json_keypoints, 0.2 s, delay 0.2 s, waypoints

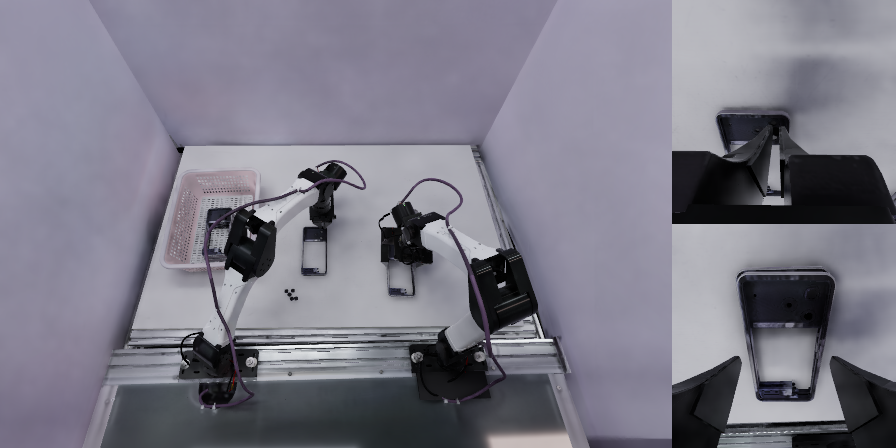R 267 -210 44, 26 -2 -97, -7 -100 0, 91. L 412 28 36, 28 0 -96, 1 -100 1, 9. Camera -158 5 961, 52 -2 -85, -3 -100 1
{"right": {"points": [235.6, -208.0, 159.3, 270.9, -154.6, 43.5, 263.0, -265.6, 43.5]}, "left": {"points": [377.7, 28.6, 151.2, 411.8, 13.6, 36.2, 411.5, 42.7, 36.0]}}

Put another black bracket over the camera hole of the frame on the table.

{"right": {"points": [235.0, -207.8, 158.5, 270.6, -154.6, 42.7, 262.4, -265.9, 42.8]}, "left": {"points": [377.7, 31.9, 139.8, 407.9, 20.9, 23.7, 408.2, 40.9, 23.6]}}
